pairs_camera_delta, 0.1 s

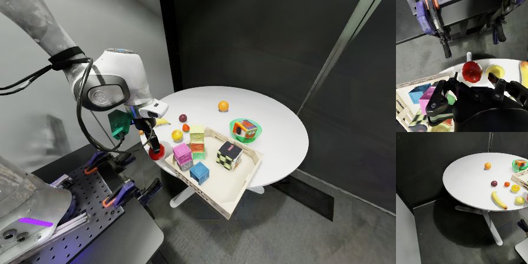R -190 62 538, 0 77 64, -55 -54 64, 88. Camera 468, -2 -76 -65

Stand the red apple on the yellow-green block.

position x=+5 y=-4 z=+4 rotation rx=+0.5 ry=+0.6 rz=-1.5 grip=-1
